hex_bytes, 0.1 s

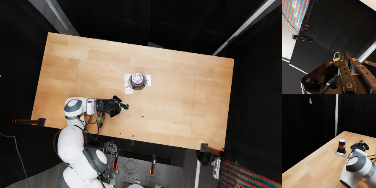R -78 1383 82, 98 -21 -6, 15 44 89, 9. Camera 1582, 0 99 11, 100 0 0

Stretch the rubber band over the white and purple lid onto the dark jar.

81C80D7F57E382083DE64
